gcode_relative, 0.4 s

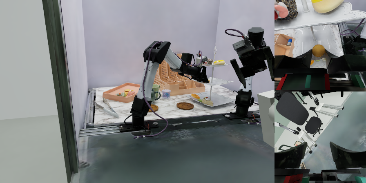R -282 -91 297, -76 56 -34, 65 61 -45, 88. L 243 -199 164, 5 -96 -26, -100 -6 1, 46. Camera -875 492 478, 93 -19 -30, -20 -98 0

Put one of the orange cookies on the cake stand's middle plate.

T2 G91 G1 X0.0 Y-0.3 Z-0.1 A0.0 B0.0 C0.0 S26.6
